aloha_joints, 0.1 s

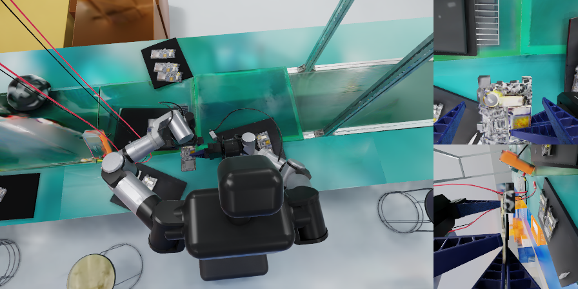R joints -39 -19 50 -62 -143 54 -110, 309 160 173, 0 100 0, -11 0 -99, 5. L joints -63 59 -52 -110 75 93 26, 356 179 180, 7 0 -100, 2 -100 0, 102. Camera 0 55 1288, 30 -2 -95, -9 -100 -1
[-1.106, 1.023, -0.904, -1.920, 1.309, 1.623, 0.450, 0.99, -0.686, -0.329, 0.872, -1.080, -2.492, 0.946, -1.926, 0.05]

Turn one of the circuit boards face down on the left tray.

[-1.106, 1.023, -0.904, -1.920, 1.307, 1.621, 0.450, 1.00, -0.705, -0.332, 0.924, -1.044, -2.589, 0.950, -1.611, 0.00]
